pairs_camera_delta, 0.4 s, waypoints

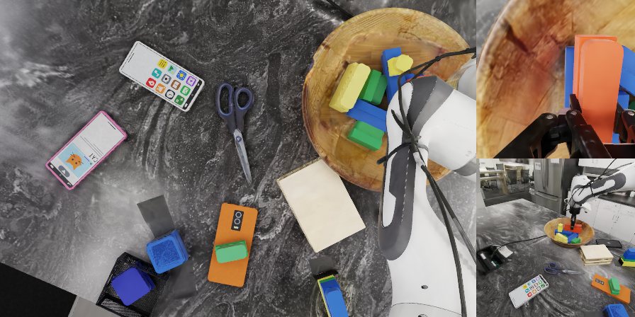R 362 -100 900, -1 0 100, -99 16 -1, 31. Camera 972, 0 1 -100

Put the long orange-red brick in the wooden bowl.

position x=+1 y=-1 z=+1 grip=+15
